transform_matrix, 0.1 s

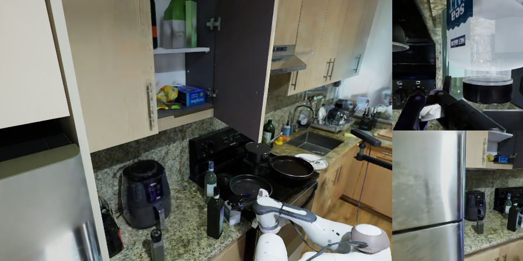R 427 -300 151, 95 10 -29, -11 99 0, 84. Camera -249 560 1019, 70 -61 -38, -65 -76 0
matrix: -0.292 -0.107 0.951 0.427 -0.030 0.994 0.102 -0.300 -0.956 0.002 -0.293 0.151; gripper: 0.084

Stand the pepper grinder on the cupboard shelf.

matrix: -0.292 -0.106 0.950 0.416 -0.029 0.994 0.102 -0.301 -0.956 0.002 -0.293 0.177
